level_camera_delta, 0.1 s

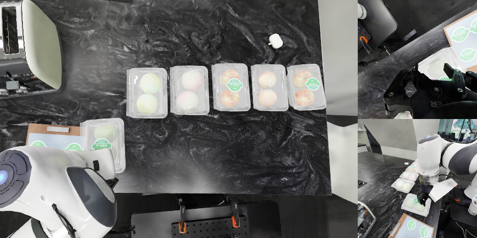R -164 599 -80, 6 99 -12, -84 12 53, 68. Camera 700, 11 99 13, 99 -11 0

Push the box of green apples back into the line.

R506494460498473506501
